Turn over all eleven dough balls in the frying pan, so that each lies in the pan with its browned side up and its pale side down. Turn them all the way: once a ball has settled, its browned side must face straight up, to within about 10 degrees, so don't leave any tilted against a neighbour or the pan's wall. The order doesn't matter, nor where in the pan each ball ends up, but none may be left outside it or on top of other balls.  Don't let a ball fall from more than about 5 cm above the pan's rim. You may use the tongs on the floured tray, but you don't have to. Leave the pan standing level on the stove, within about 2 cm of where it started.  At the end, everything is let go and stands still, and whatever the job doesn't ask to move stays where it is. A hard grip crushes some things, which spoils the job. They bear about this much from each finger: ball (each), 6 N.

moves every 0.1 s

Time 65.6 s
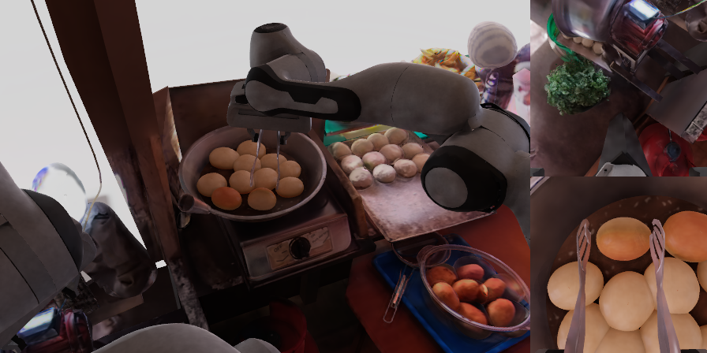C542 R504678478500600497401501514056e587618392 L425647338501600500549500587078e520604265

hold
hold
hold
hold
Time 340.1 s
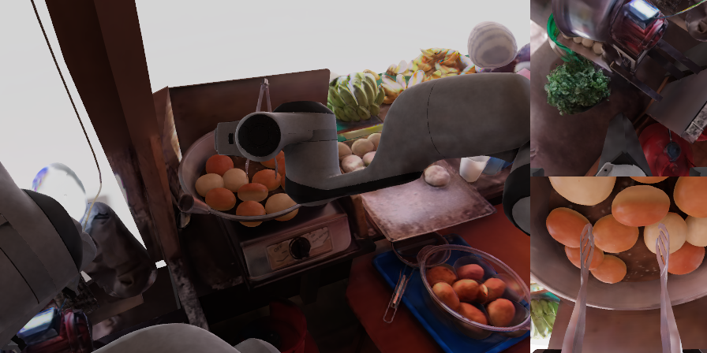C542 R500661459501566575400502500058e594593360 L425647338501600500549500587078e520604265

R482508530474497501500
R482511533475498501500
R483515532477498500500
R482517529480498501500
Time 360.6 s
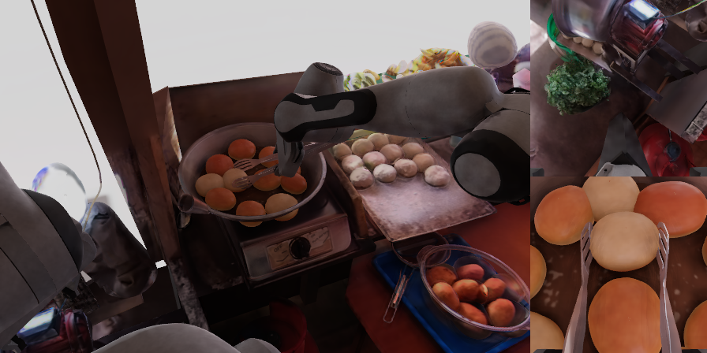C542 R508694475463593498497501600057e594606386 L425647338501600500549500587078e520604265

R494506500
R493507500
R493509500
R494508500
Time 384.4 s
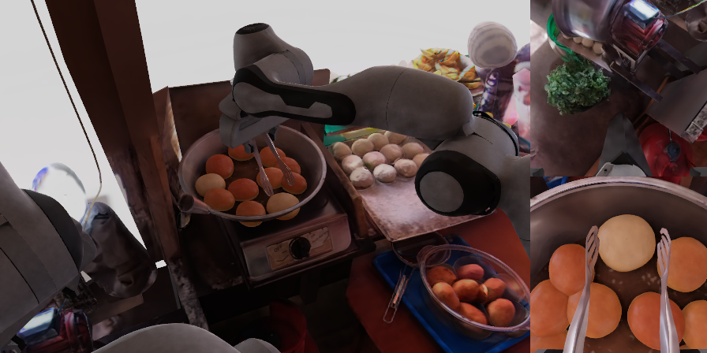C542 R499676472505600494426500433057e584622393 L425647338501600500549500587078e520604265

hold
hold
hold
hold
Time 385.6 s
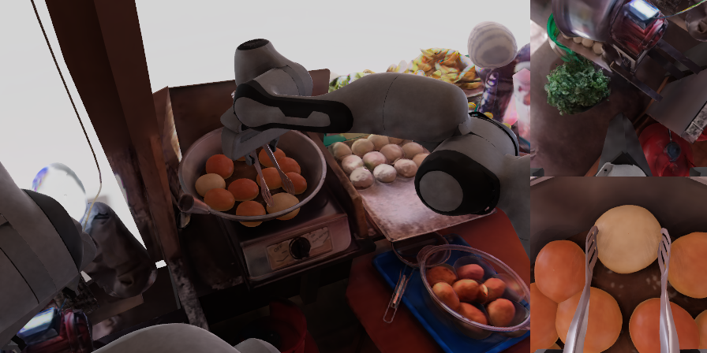C542 R499685471506600493426500433057e584623394 L425647338501600500549500587078e520604265

R506509492
R507507492
R507506492
R508505492
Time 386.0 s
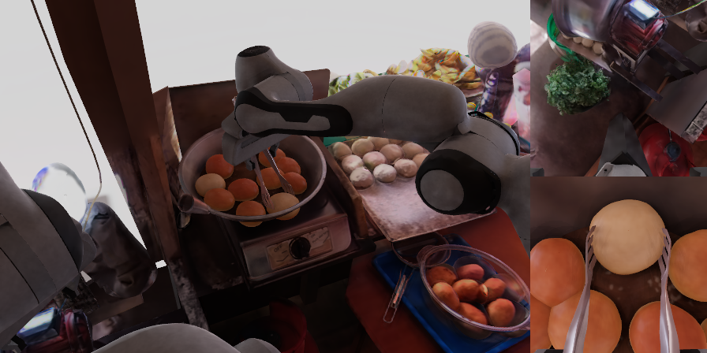C542 R499688471506600493426500433057e585623394 L425647338501600500549500587078e520604265

R508505492
R507504492
R507502492
R506500493
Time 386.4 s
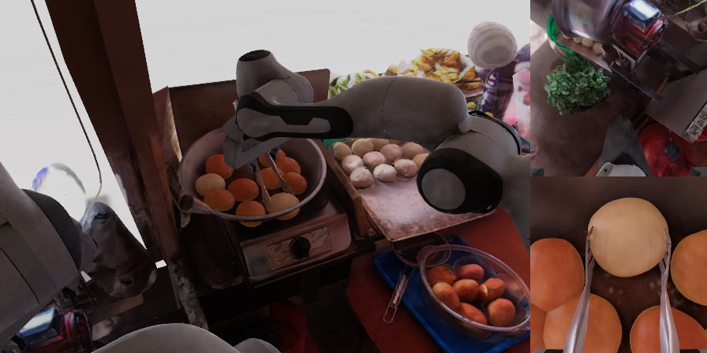C542 R500691470506600493426499433057e585622394 L425647338501600500549500587078e520604265

R506498494
R506497494
R506497494
R506497494501501500495
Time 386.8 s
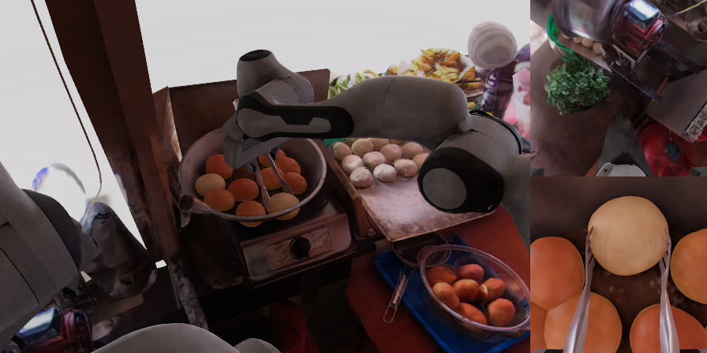C542 R500690471505600494426499433055e585621393 L425647338501600500549500587078e520604265

R507499493501501499495
R507503492500501498495
R506508492499501498495
R504511494499500498495
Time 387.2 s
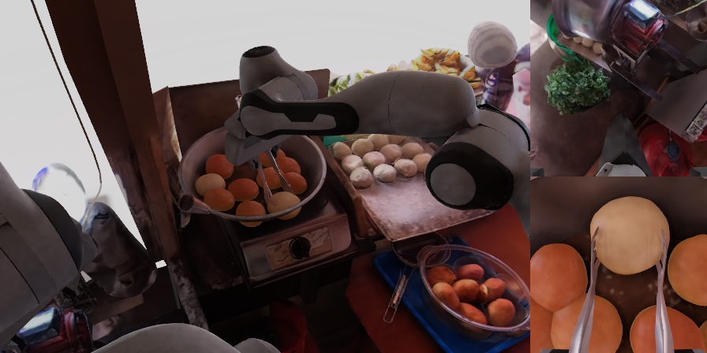C542 R501688470504600495425500433051e587618392 L425647338501600500549500587078e520604265

R503511496499500498495
R502509497499500498509
R502508497
R502507497
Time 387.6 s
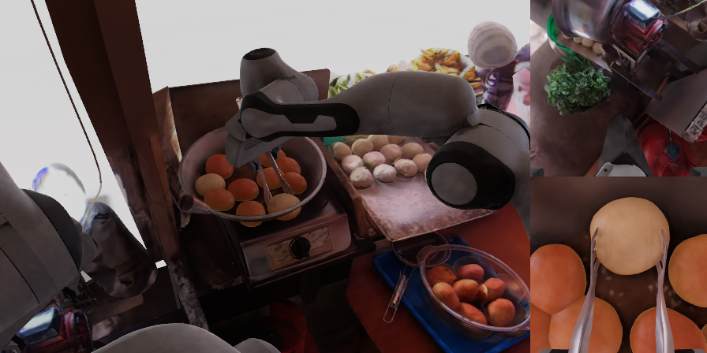C542 R501688469504600495425500434052e587617392 L425647338501600500549500587078e520604265

R502507498
R501505499
R501504500
R501503500
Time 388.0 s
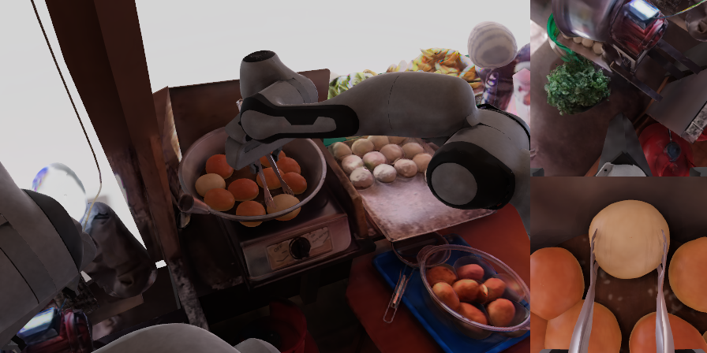C542 R501690469504600494425500434052e587617392 L425647338501600500549500587078e520604265

R501502501
hold
R500500502
R500499503
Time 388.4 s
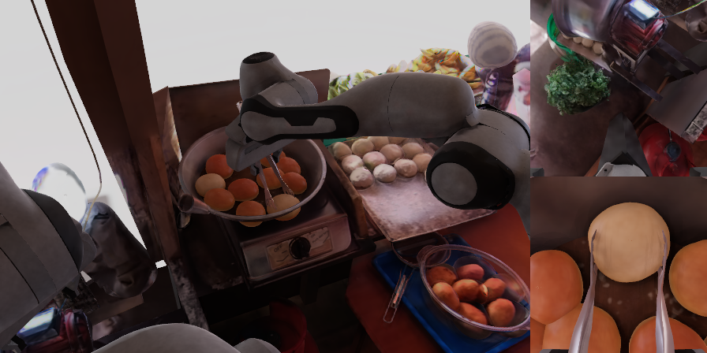C542 R502690468505600494425500434052e587618392 L425647338501600500549500587078e520604265

R499499503
R499499503
R499499503
R499499504
R499499503
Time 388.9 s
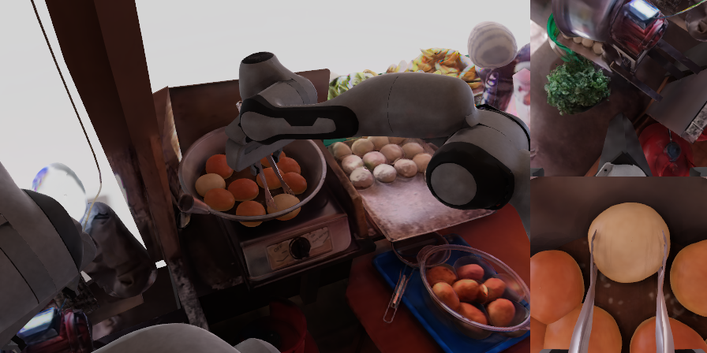C542 R502690468506600494425500434052e587618392 L425647338501600500549500587078e520604265

R499499503
R499499502
R499499502
R499499501
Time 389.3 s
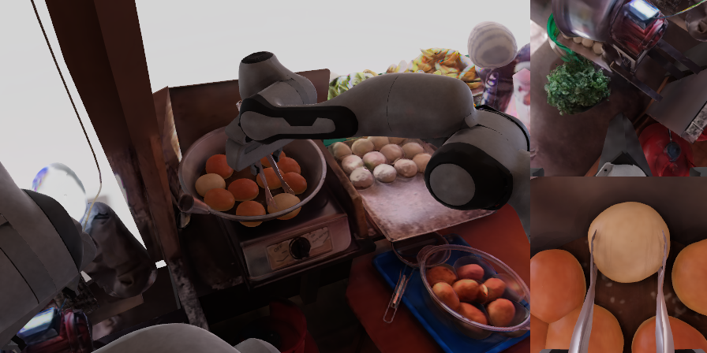C542 R502690469506600494425501434052e587618392 L425647338501600500549500587078e520604265

R499499501
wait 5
R501483498504500504500
R502467495508500508500
R508448490513500512500
R516434482516501514500
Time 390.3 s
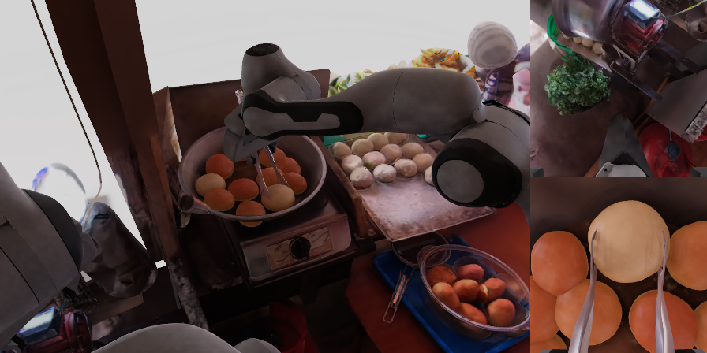C542 R499682471497600503425500434052e590613390 L425647338501600500549500587078e520604265

R524434476517505514500
R529440472516509513500
R531462472515515511500
R529481475514518509500
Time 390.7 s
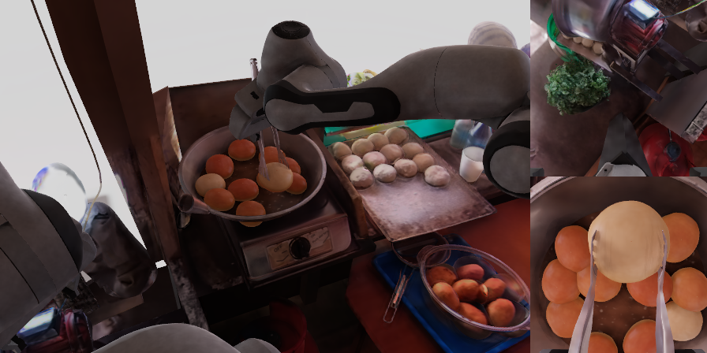C542 R502664468484596521420500440052e599598379 L425647338501600500549500587078e520604265

R527495477514521508500
R524501479514522508500
R521500479515522508500
R519498477515522508500
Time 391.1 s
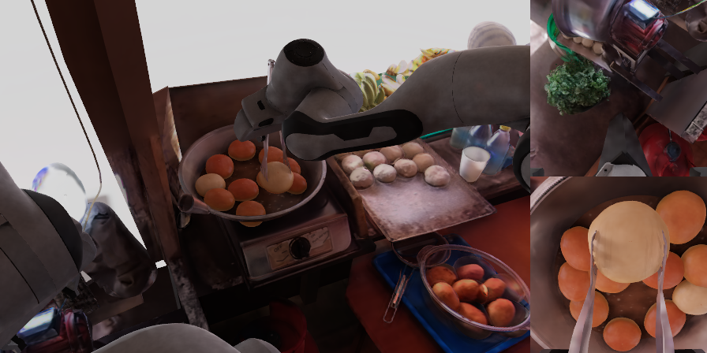C542 R506663466483590540409502458052e604592372 L425647338501600500549500587078e520604265

R517496476515521507500
R516495475515521507500
R514495475515521506500
R512495475516521506500
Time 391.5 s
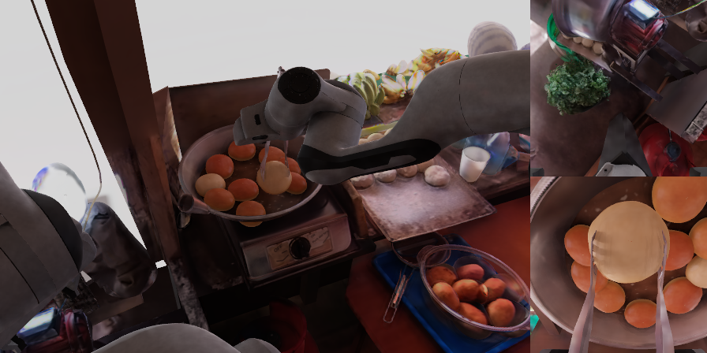C542 R508662461489580558402502479052e605589366 L425647338501600500549500587078e520604265

R510497476516521505500
R510498476515522504500
R508498477515522502500
R506498478516521501500
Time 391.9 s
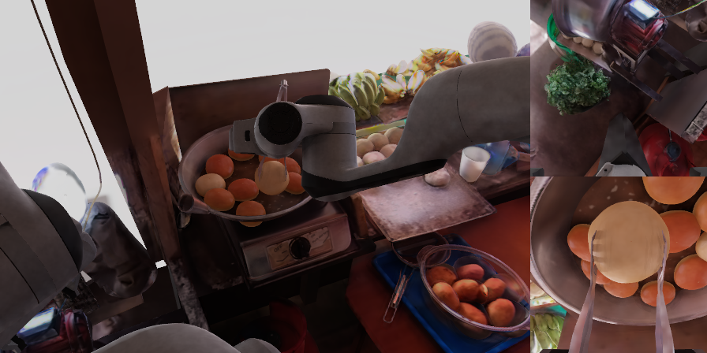C542 R508662456501569572400502500052e603589363 L425647338501600500549500587078e520604265

R503498480516521500500
R499500482517521500500
R494503484518520499500
R490506486519519497500
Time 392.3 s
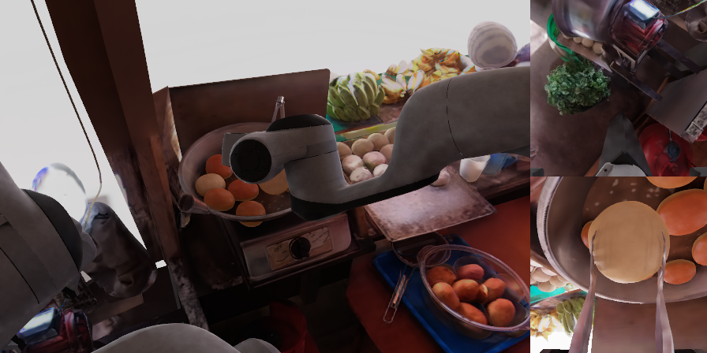C542 R508661451516557581402501519052e600590360 L425647338501600500549500587078e520604265

R489521487520514496500
R489533487520509495500
R492535490517505496500
R495539490517503496500
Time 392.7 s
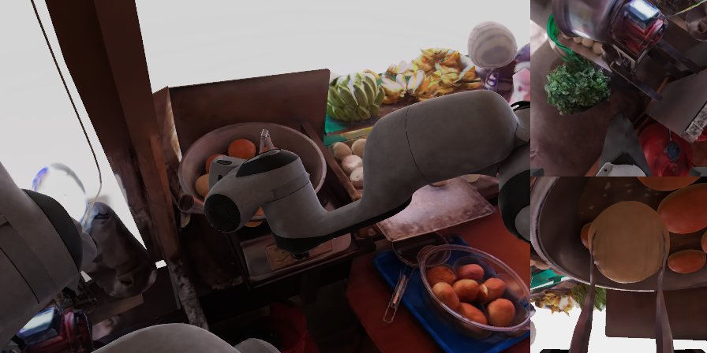C542 R504668446527540588404501529052e590595360 L425647338501600500549500587078e520604265

R497538490519502495500
R499530491516502496500
R498529489516502495500
R498528489517501495500
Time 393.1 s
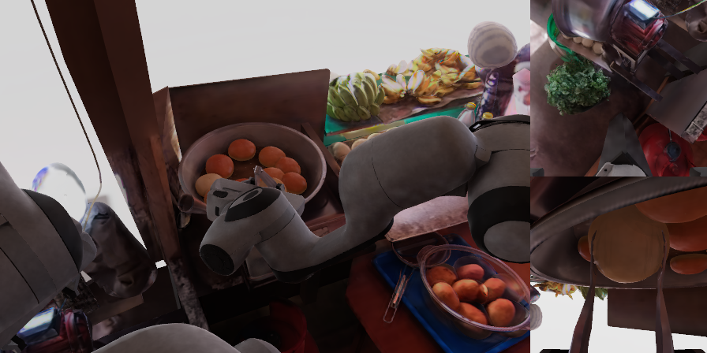C542 R503680442530522593405501531052e581602360 L425647338501600500549500587078e520604265

R498522491516501496500
R499519493513501496500
R500511497509501498514
R501503500506501499505
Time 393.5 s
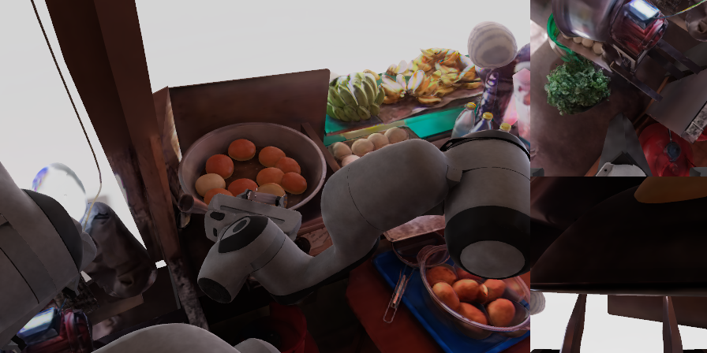C542 R502686440531511595405501531061e575607359 L425647338501600500549500587078e520604265

R503499501503501500500
R504498501502501500495
R504499499
R505500499
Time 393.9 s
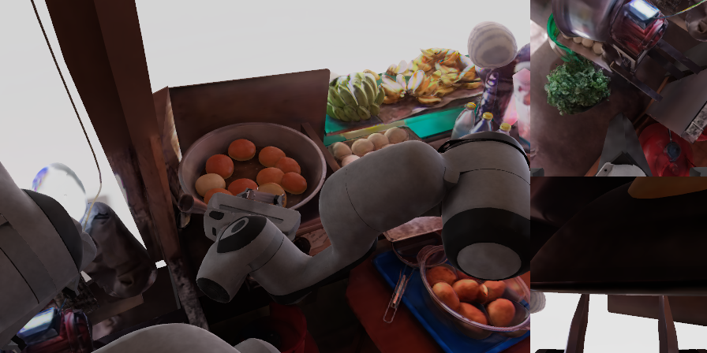C542 R501686441531510595405500531056e575608359 L425647338501600500549500587078e520604265

R505500498
R504501498
R504502498
R504502498
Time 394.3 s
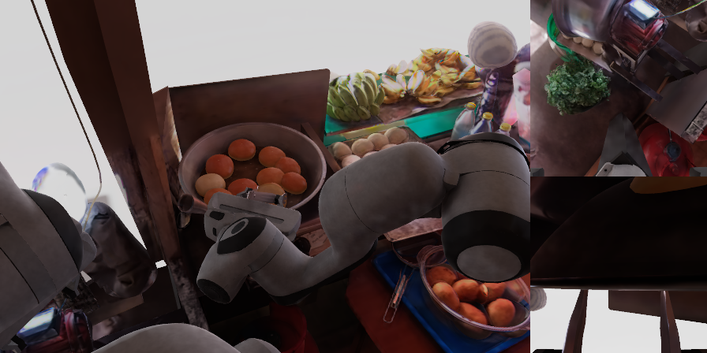C542 R502685440531508595405500531058e574608358 L425647338501600500549500587078e520604265

R503502499
R504484503495500502500
R504466507489500504500
R506447512482500506500
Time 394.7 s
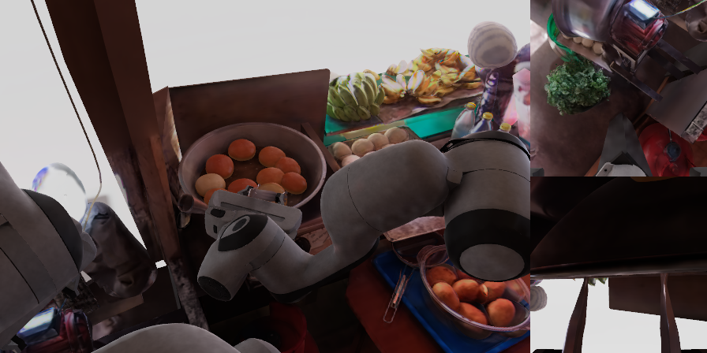C542 R502682441532510594405499532058e577606358 L425647338501600500549500587078e520604265

R508435516475500508500
R511431519471499509500
R512433521470498509500
R511452521470498509500
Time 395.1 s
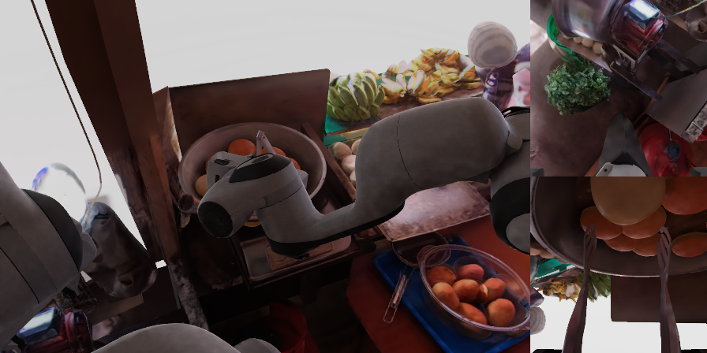C542 R505664447531536588406499534058e588596359 L425647338501600500549500587078e520604265

R509471521471497509500
R505487521472497509500
R502495522473497509500
R501496524473497509500
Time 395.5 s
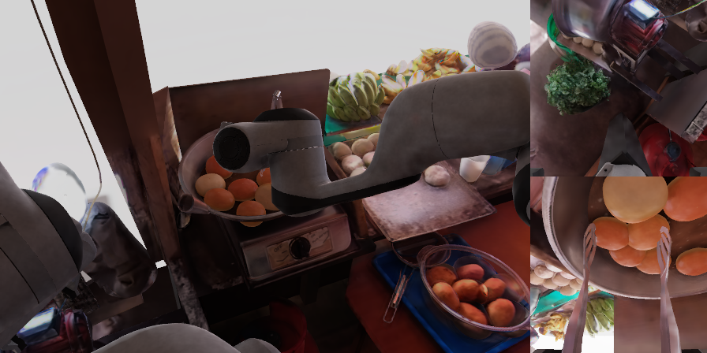C542 R509660454528561575406501534058e596592361 L425647338501600500549500587078e520604265

R500494525473497510500
R500493526474497511500
R499493527474497511500
R498496527475496511500
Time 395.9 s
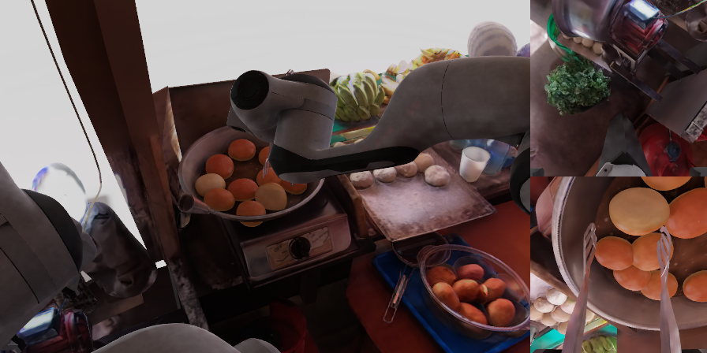C542 R513660460522581555406502535058e598592366 L425647338501600500549500587078e520604265

R496498528475496511500
R495502530475496512500
R494503530475497512500e497519537
R495504530475497511500
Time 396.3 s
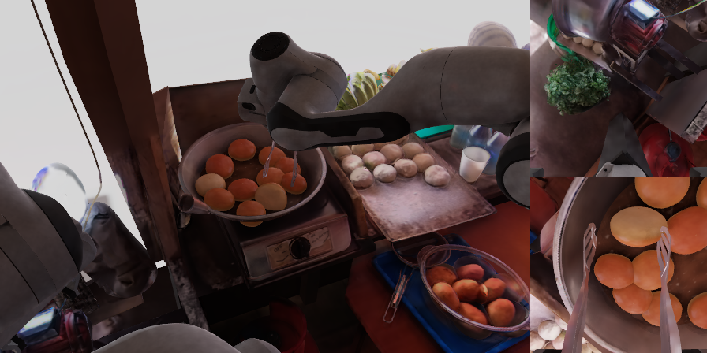C542 R515662466514593533406502534058e598595373 L425647338501600500549500587078e520604265

R495505530475497511500
R495508530474497512500
R495511529475497513500
R494516528475497513500
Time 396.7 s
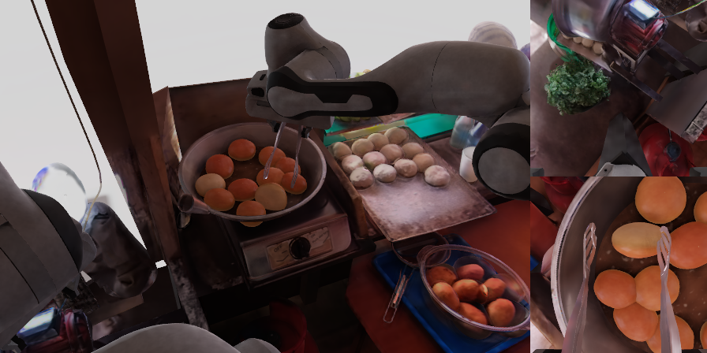C542 R517667472507600507406504534058e597602383 L425647338501600500549500587078e520604265

R494518528476497513500
R492511523482498511500
R492510521484498511500
R492507518486498511500
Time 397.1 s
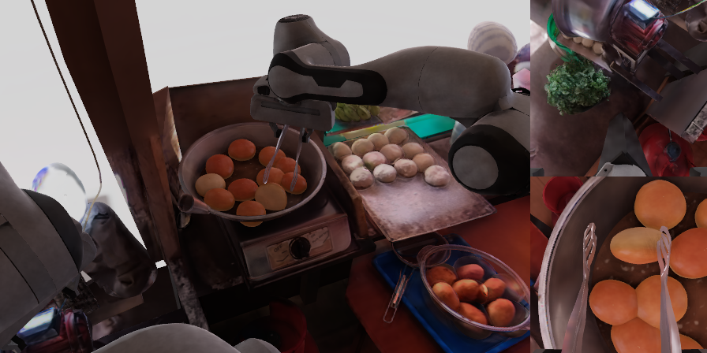C542 R518675477501599487406506534058e595611393 L425647338501600500549500587078e520604265

R492505516486498511500
R494502516488498511500
R494500516491498511500
R495499515493498510500
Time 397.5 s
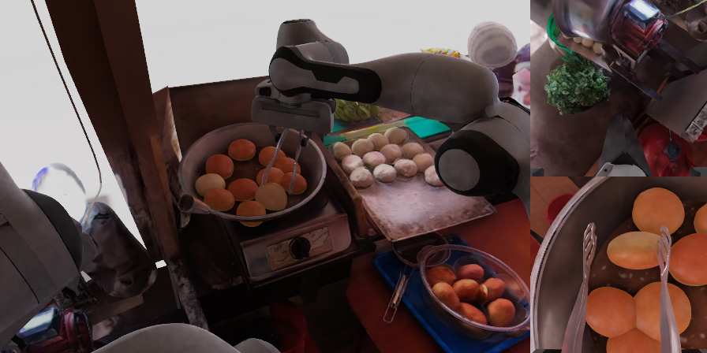C542 R517679478498597476406506533058e594619398 L425647338501600500549500587078e520604265

R495498513494498510500
R496497512494498509500
R496497511494498509500
R496496512494499509500
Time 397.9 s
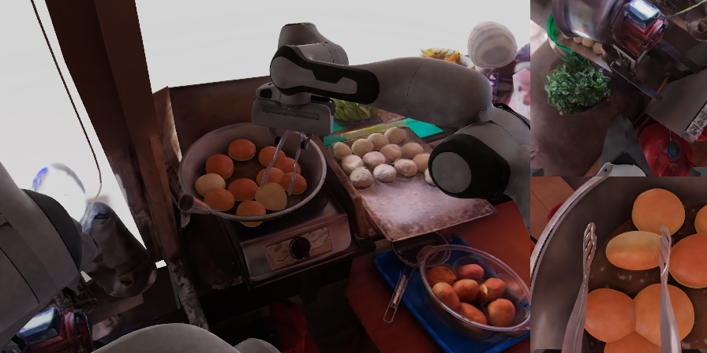C542 R517682479497596471406506533058e593623401 L425647338501600500549500587078e520604265

R496494512496499509500
R496492511497499509500
R497490510498499508500
R497488509499498508500
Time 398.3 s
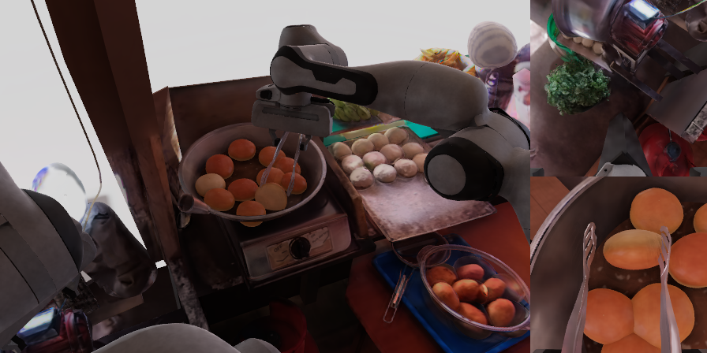C542 R517683480496595469406506533058e593626402 L425647338501600500549500587078e520604265

R498487509499498508500
R498487509499498508500
R499490508499499507500
R500494506499500504500
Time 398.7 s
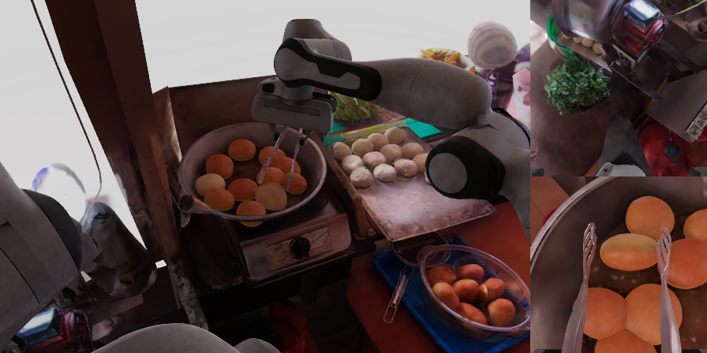C542 R517680482490594468405501532058e594626403 L425647338501600500549500587078e520604265

R499499503
R498501500
R497502498
R498501498
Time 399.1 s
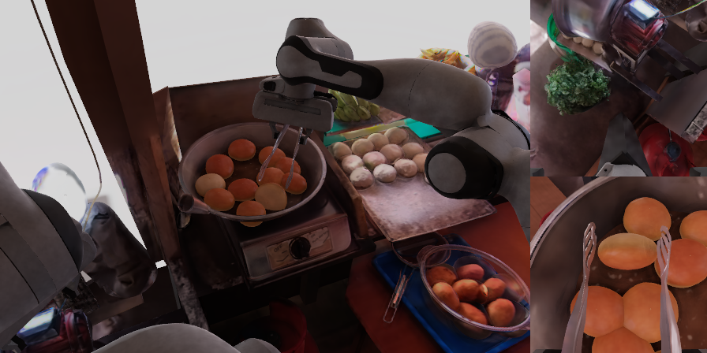C542 R516680482489594467405500531058e594628404 L425647338501600500549500587078e520604265

hold
hold
hold
R498508499502500499500
R496517500
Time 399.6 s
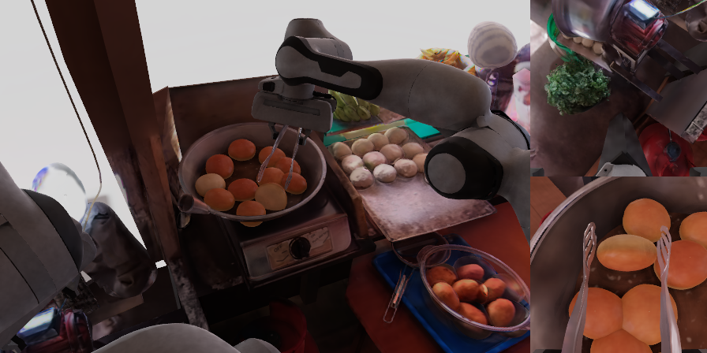C542 R516681482489594467405500531058e594628404 L425647338501600500549500587078e520604265

R497518500
R498522499
R500522498
R501520497
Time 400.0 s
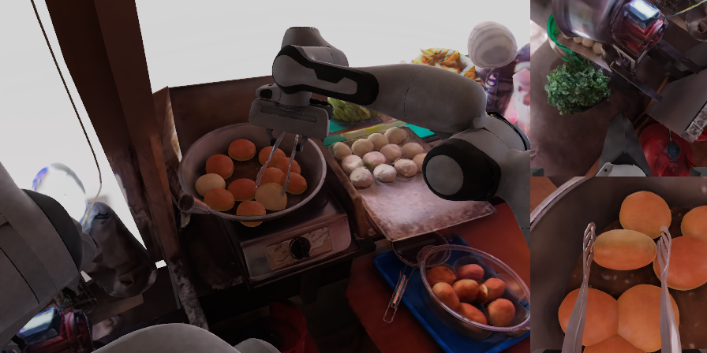C542 R514686481489594467405500531058e593629404 L425647338501600500549500587078e520604265

R501517497
R502512497
R502510497
R503509497
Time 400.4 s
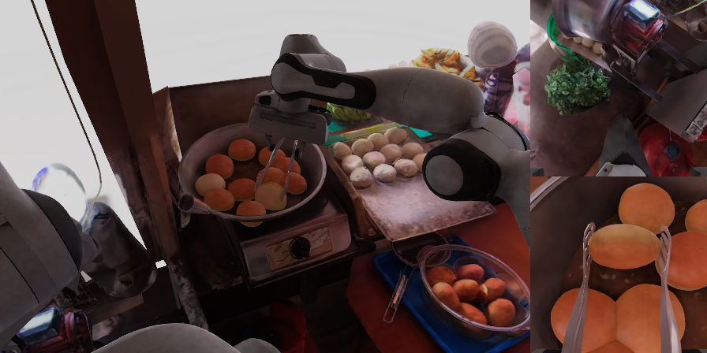C542 R514690481489594467405500531058e593629404 L425647338501600500549500587078e520604265

R503510496
R503509496
R503507496
R503505496
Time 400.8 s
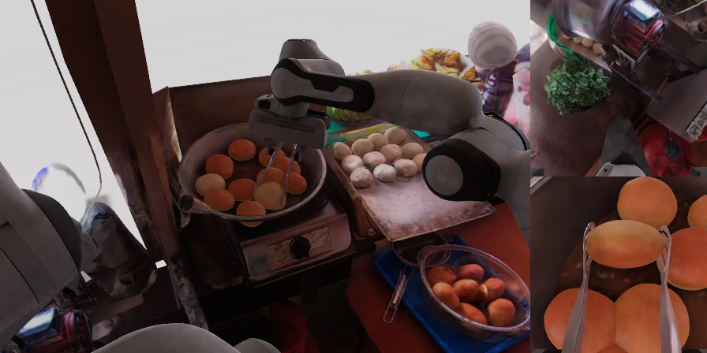C542 R513692480489594467405500532058e593629404 L425647338501600500549500587078e520604265

R504502497
R504501497
R504500498
R504500498
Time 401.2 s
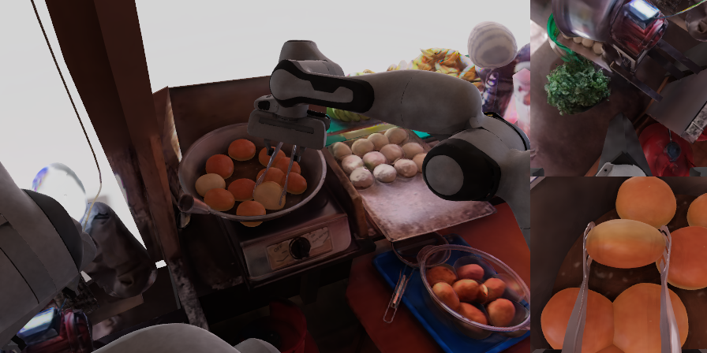C542 R513692480488594468405499532058e593628404 L425647338501600500549500587078e520604265

R505500497502499498495
R506502496501499498495
R505505496500499498495
R503506496500500498495
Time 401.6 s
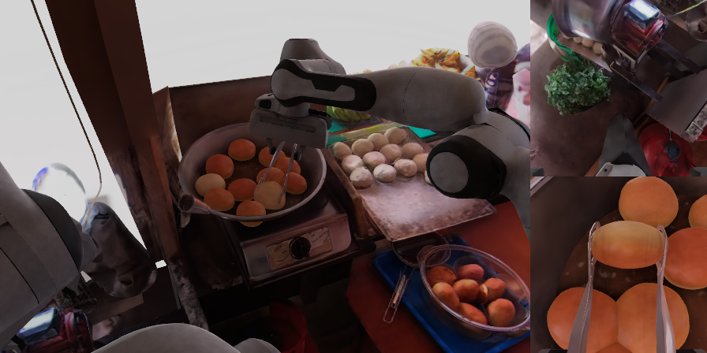C542 R514691480489595469405499532052e594625403 L425647338501600500549500587078e520604265

R502505498500500499495
R501504499500500499495
R501503499500500499495
R501503500500500499495
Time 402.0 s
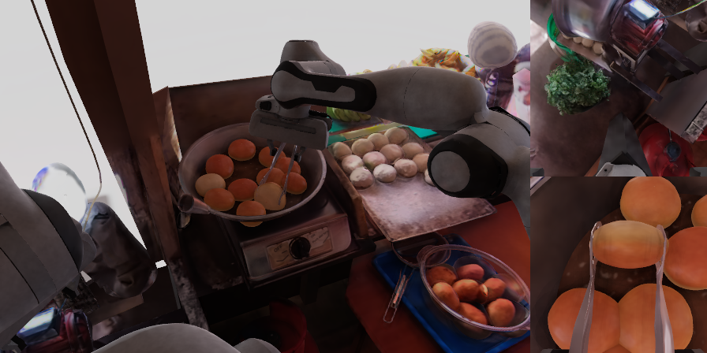C542 R514692479489595470405499532051e594625403 L425647338501600500549500587078e520604265

R500503500500500499509
R500503500
R500503500
hold
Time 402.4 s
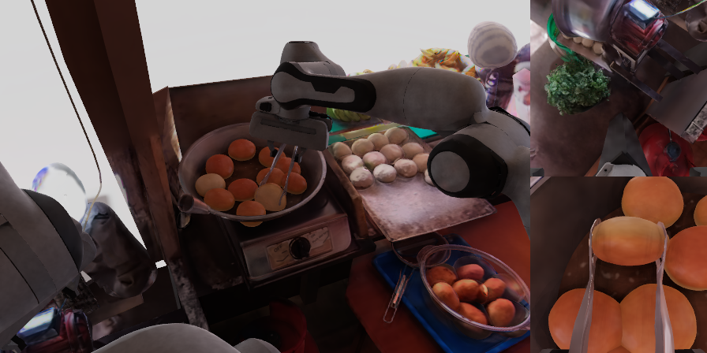C542 R515693479490595469405500532051e594625403 L425647338501600500549500587078e520604265

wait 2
R499499502
R499499502
R499499502
R499499502
R499499502
R499499502
R499499502
R499499502
R499499502
R499499501
hold
